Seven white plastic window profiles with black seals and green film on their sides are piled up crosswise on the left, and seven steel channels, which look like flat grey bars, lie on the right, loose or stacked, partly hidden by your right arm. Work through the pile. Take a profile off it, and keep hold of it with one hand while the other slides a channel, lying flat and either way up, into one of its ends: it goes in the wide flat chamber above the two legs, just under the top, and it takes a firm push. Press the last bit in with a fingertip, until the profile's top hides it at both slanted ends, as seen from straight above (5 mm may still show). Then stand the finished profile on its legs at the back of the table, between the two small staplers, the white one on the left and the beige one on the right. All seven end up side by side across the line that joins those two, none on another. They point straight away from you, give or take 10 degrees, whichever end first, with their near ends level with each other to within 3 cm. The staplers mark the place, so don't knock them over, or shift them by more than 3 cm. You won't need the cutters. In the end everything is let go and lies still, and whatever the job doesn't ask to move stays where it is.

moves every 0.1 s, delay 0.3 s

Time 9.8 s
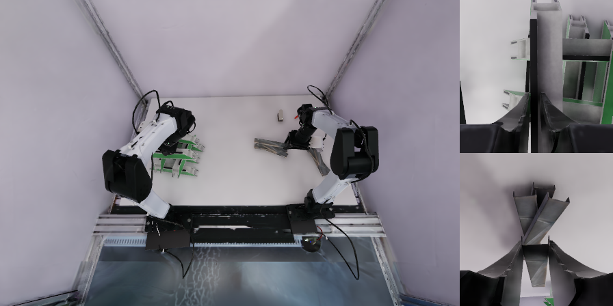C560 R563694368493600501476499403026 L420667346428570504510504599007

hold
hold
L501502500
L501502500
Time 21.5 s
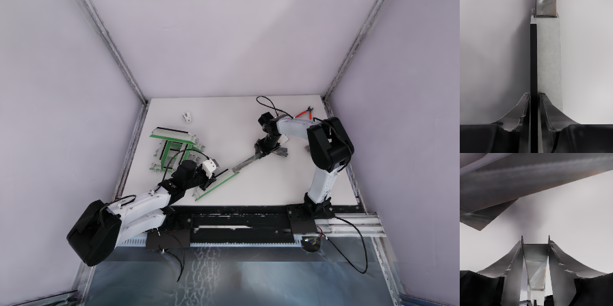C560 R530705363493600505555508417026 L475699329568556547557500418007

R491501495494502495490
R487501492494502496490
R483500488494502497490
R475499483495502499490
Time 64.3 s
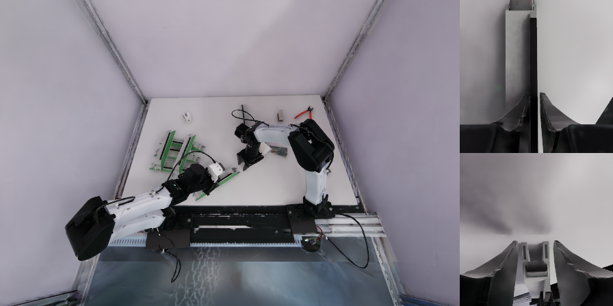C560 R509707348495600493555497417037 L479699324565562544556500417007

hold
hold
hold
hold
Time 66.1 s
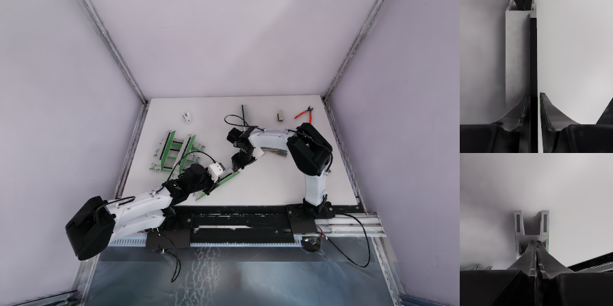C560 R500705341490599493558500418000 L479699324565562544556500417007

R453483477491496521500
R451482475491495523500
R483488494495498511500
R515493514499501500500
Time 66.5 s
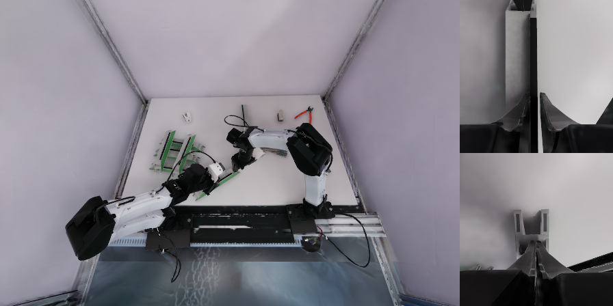C560 R499705341491599493556499417000 L479699324565562544556500417007

R519476516499501499500 L499495500
R522459517499502498500 L499489500
R515451511499502499500 L500483500
R509453501498500500500 L500477500
R508474494497500498500 L502478502
R509492493496500497500 L504479504
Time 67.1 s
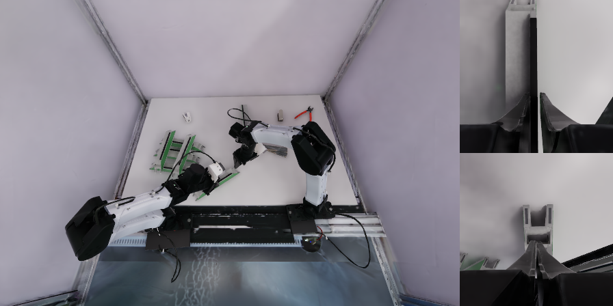C560 R501695346488599494556502417000 L478699323565563544556500417007

R509502494496501497500 L505481506503500497493
R507503497497501498500 L506481506503500497493
R505503499 L506482506503500497493
R504503499 L506482507503500497493
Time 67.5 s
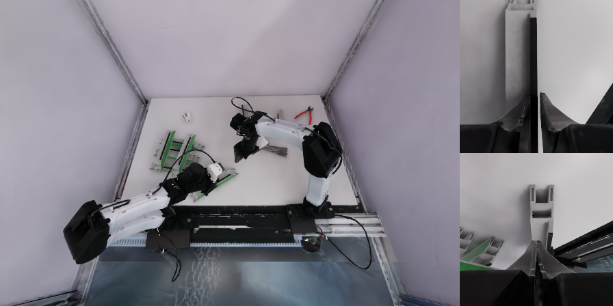C560 R502688345489599494556501417000 L477698322563565542556499417007

R503503500 L507483507504500496493
R502503499 L507484507504500496493
R502503499 L507486507504500496493
R502503499 L506488507504500496493
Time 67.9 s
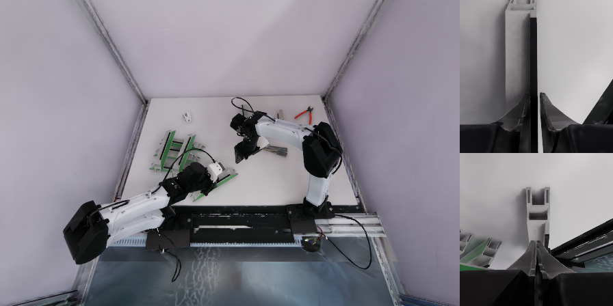C560 R503688345490599493556500417000 L477697322562567541556498417007

R502503499 L505493505503500497493
R502503499 L503496503
R501502499 L503497502
L502498502
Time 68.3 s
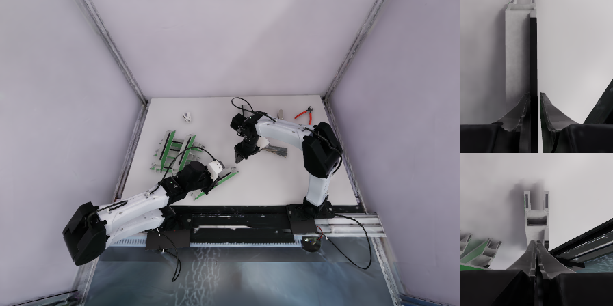C560 R503688345490599493556500417000 L478694323563565543556499417007

hold
hold
hold
L499502499
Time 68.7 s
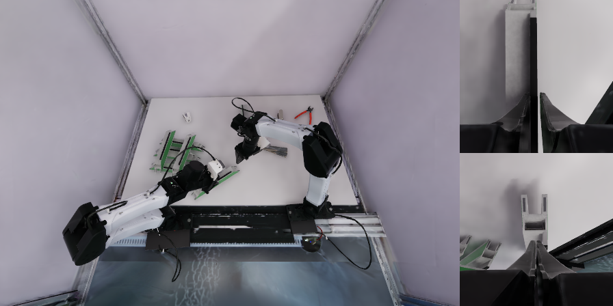C560 R504688344490599492556499417000 L479693324565562544556500417007

L499503499
L498503499
L498503499
L498503498
L499503498
R513501509 L499503498
R526501518500501500500 L498503499
R548503529500508499540 L499489506
R562503535501513499540 L499474514
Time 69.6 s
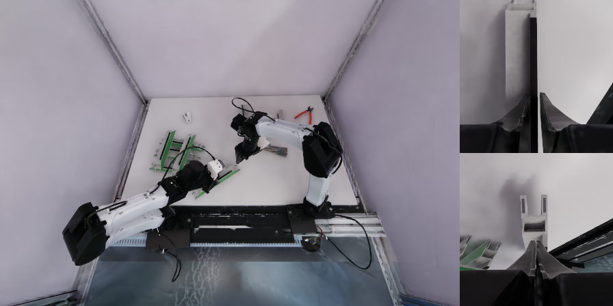C560 R504688345490599492556499417000 L479693324565562544556500417007

R567503533502519499538 L503466528499496501493
R563501532504522500508 L508460541500493500493
R560503530505525499505 L513473550500489501493
R559505530506526498500 L513488556498484502493
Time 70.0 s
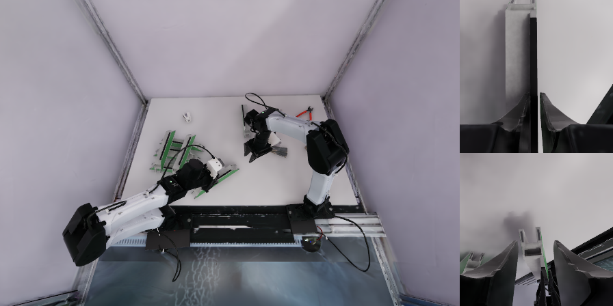C560 R519691352491599489546494411039 L478690326564562545558499419007

R561507532506528497500 L514495565499478501493
R563507533506529496500 L516492575501473499493
R559507533505528496500 L517485584504469497493
R556506531505526495500 L518480589505467497493
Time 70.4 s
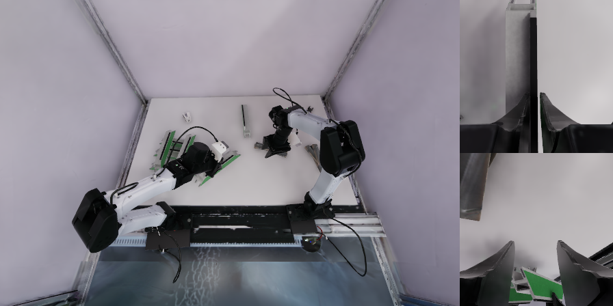C560 R539693360490599492521494402045 L483684340558565550566499425007

R542509524504520496500 L517480591505466497493
R531513518503515496500 L515483590505465497493
R517512511502509497500 L512487585504465498493
R509510507501506497500 L507492580502465500493
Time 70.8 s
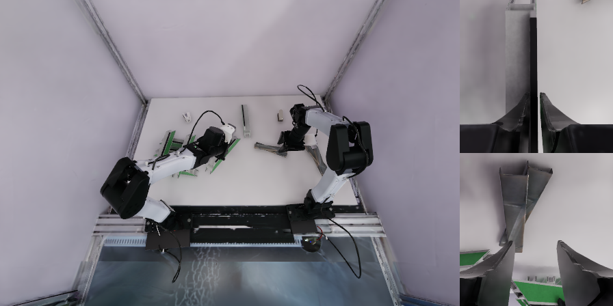C560 R558695368490599497492496400045 L489684362542566563583500445007

R505507506501504497500 L504495574500466501493
R504506505501503497500 L501496569499467502493
R505506504500502497500 L496501560498471503493
R504506503500502497500 L493506553497473503493
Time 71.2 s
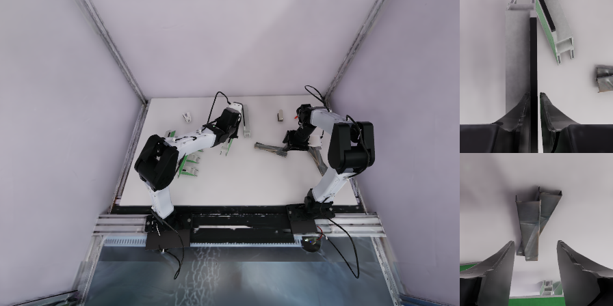C560 R563697370491600499484497401045 L499681389523562575596499471007

R504505502 L489518542496479504493
R503503502 L488526536496484505493
R501501501 L486534528496489506493
L487535526496493506493
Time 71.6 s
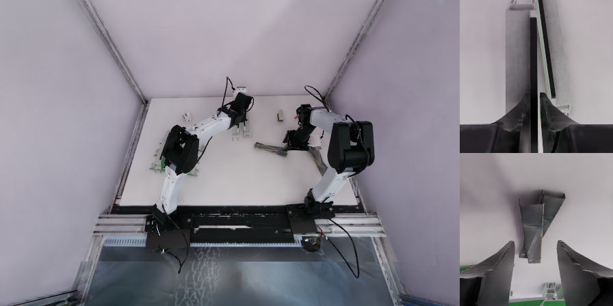C560 R564698370492600499483498402045 L505680411506560580600497495007

L490530521497495505493
L492523517499495504493
L495516511499496503493
L496512507500497503493
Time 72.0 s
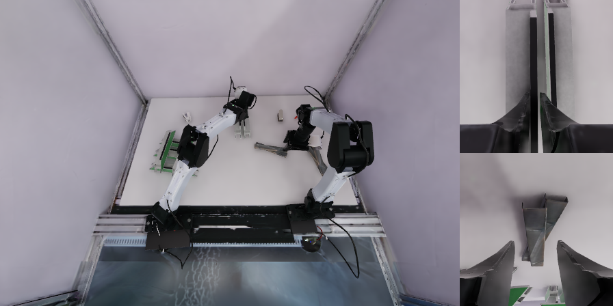C560 R564699371494600499481498402045 L505691420499562578600499503007

L497509504500497502493
L496509502500497502493
L496505502501497502493
L496502503501497502493
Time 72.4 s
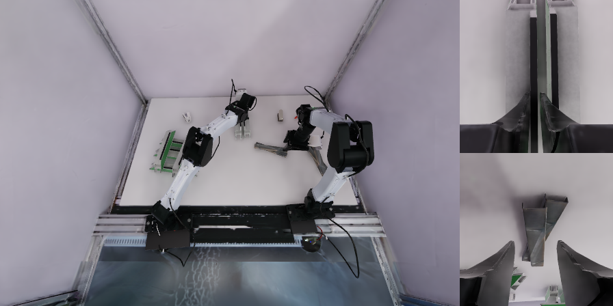C560 R564699371494600499481498402045 L505698424497563577600500504007

L496502502501497502493
L495502502501497502493
L495502502501497502514
L495502502501497502513
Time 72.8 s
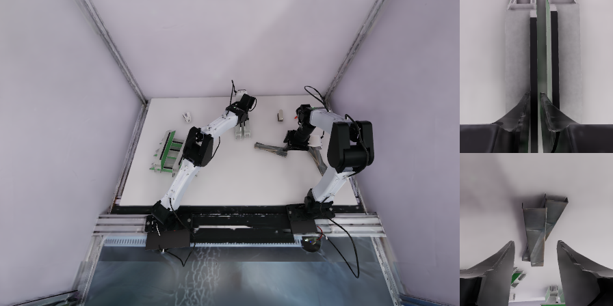C560 R564699371494600499481498402045 L506699424497563577600500504007

L495502501500497502512
L496504499
L497507498498499502500
L497510495497500502500
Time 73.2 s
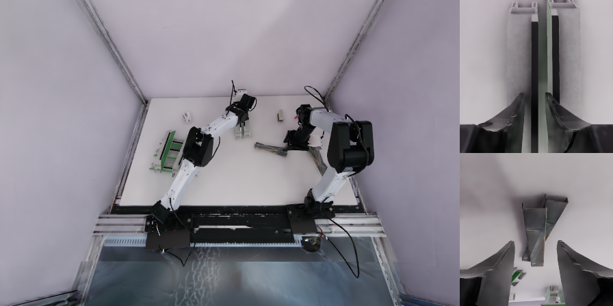C560 R564699371494600499481498402045 L505698425496561579600500506019

L497510495496500502500
L498492497499500500500
L500475499502500498500
L503457502506501496500
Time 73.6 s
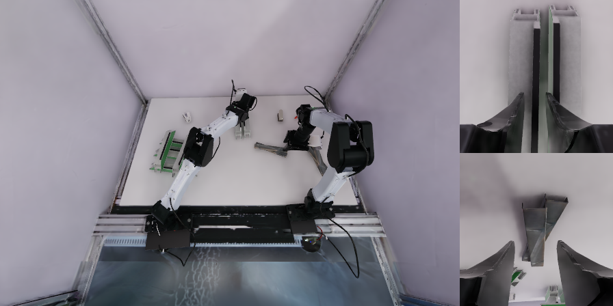C560 R564699371494600499481498402045 L505698426495561579600500507019

L504442504508501494500
L500435501509501494500
L496429497510501493500
L488432488510501493500
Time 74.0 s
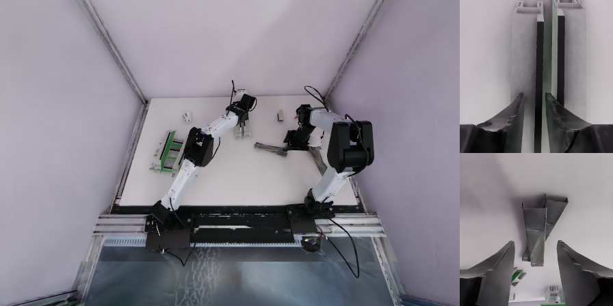C560 R564699371494600499481498402045 L504699425494562578600501507019

L481442480508501494500
L472454473507502495509
L465461469506504496509
L457467464505506496506
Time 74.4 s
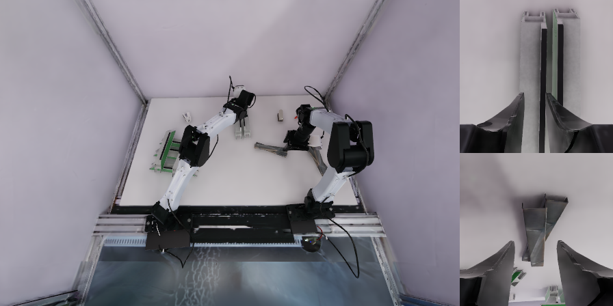C560 R564699371494600499481498402045 L501688420495561579600499507019

L455466462506509496500
L454466460506512496500
L455467457506514497500
L455470454505515497500
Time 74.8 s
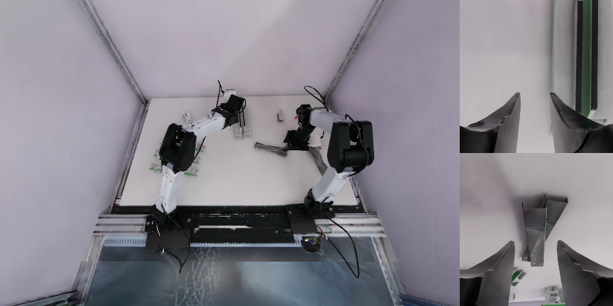C560 R564699371494600499481498402045 L486685406494562578600500507027

L455474452504516498500
L454478450503516498500
L454482449502517499500
L455485448502517500500
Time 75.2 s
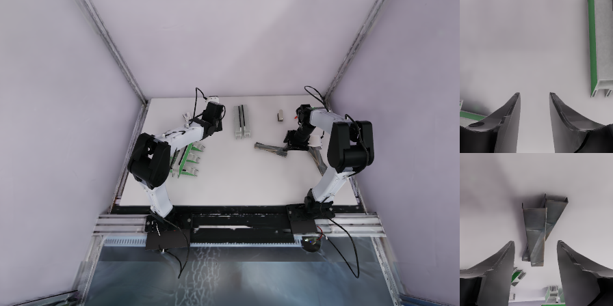C560 R564699371494600499481498402045 L470680393499563578600499501027

L457488448501518501500
L463493450499517501500
L468498453498517502500
L477505459497516502500
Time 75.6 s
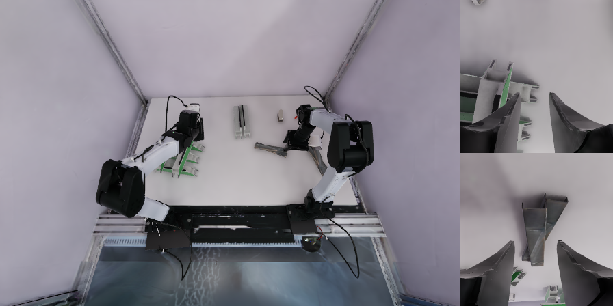C560 R564699371494600499481498402045 L452675377505562578600499494027

L483511463496516502500
L494519473497514501500
L501526482498513500500
L507522489499511499500
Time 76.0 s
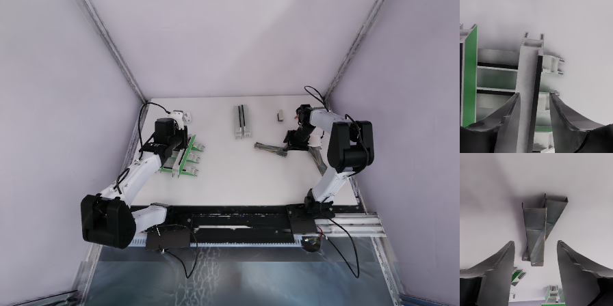C560 R564699371494600499481498402045 L438672366509562578599500488027

L508511495501509499500
L507499501504508498500
L507497502504507498500
L507498502504506498500
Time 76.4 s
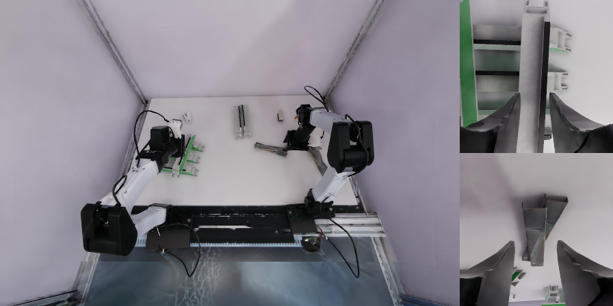C560 R564699371494600499481498402045 L436679359513567573598500483027

L507498501504506499500
L505499501503505499500
L504499500502504499500
L502497500
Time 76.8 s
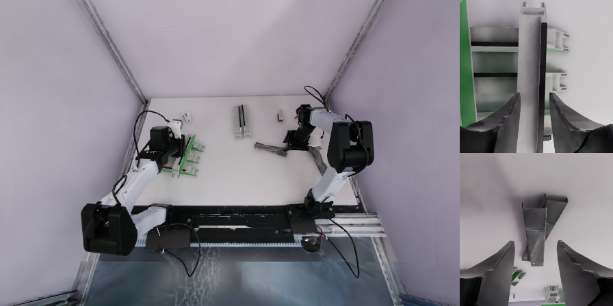C560 R564699371494600499481498402045 L436679360515566574598499480027

L501498500
hold
hold
L499502499
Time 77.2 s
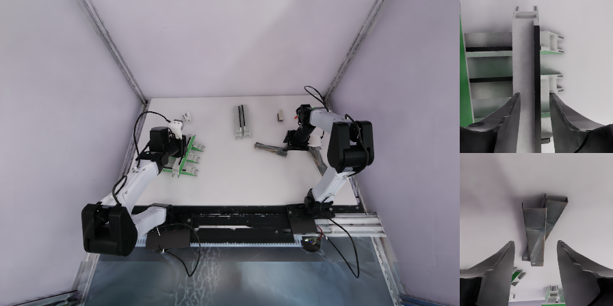C560 R564699371494600499481498402045 L438679360519564574597499476027

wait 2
R501510500 L501506504501499500500
R502520501500499500500 L503511509503498500500
R502526500 L503517507503498500500
R502526500 L502520505501498501500
R501519502 L501518502500498501500
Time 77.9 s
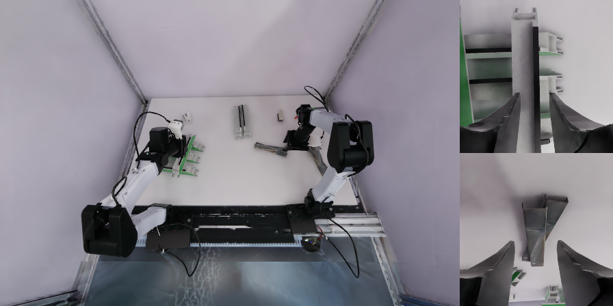C560 R564699371494600499481498402045 L438679360520563575597499476027

R501513504 L501515501499498500500
R501508503 L500510502
R501505501 L500506502
R501503500 L500506500
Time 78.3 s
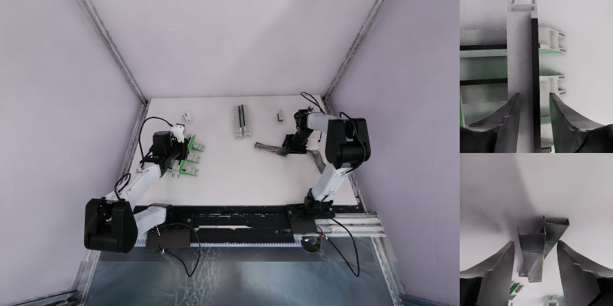C560 R564707370494600498482497402045 L438685360519563575597499476027

R501502499 L500507499497498501500
R501502498 L500507498497498501500
R502502498 L500507498497498501500
R502502498 L500506498497498500500
